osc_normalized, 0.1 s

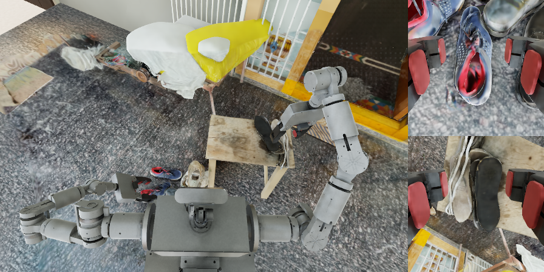R 442 -418 655, 11 2 -99, -23 97 0, 106. L 333 347 104, 22 -53 -82, -92 -39 0, 106. Camera -144 1 1586, 53 -1 -85, 1 -100 2

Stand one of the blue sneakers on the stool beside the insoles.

[0.000, 0.000, 0.000, 0.000, 0.000, 0.000, -0.99, 0.003, 0.000, -0.011, 0.000, -0.004, -0.004, -1.00]
